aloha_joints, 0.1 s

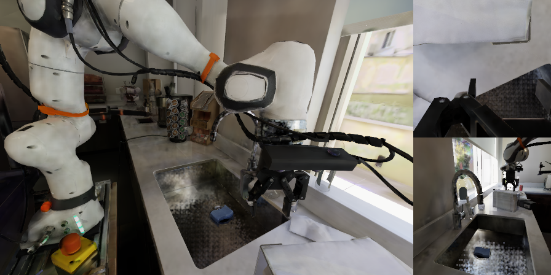R joints -22 11 -20 -110 -2 124 -106, 451 -419 212, -3 -11 -99, -91 42 -2, 72. Camera 179 -613 490, 43 84 -33, 89 -44 5
[-0.375, 0.196, -0.356, -1.921, -0.038, 2.168, -1.848, 0.82]

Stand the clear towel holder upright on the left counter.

[-0.343, 0.177, -0.387, -1.954, -0.242, 2.210, -1.775, 0.82]
